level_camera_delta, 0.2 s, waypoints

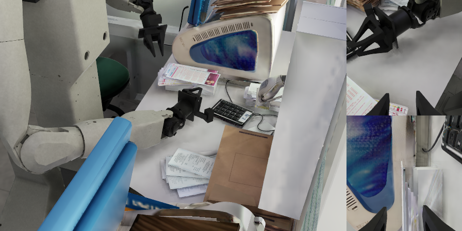R 92 919 1225, 55 4 83, -3 100 -3, 36. L -54 813 1328, 25 57 -78, -96 2 -29, 27. Camera 989, 0 64 77, 100 0 0

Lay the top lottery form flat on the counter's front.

R503502526499483500501 L500500500500500500501
